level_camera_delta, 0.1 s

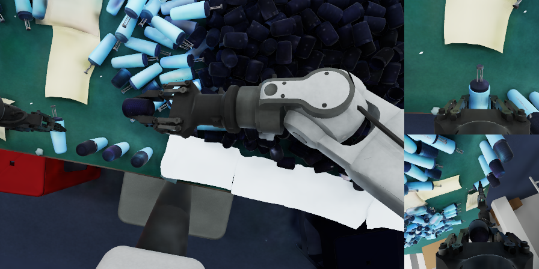R -115 455 -5, -91 41 1, -17 -35 -92, 36. L -377 663 -65, 21 93 -30, 98 -21 4, 34. Camera 721, 1 99 -12, 100 -1 0

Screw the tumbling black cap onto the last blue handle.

R500500500500500500464 L531456516515540498466
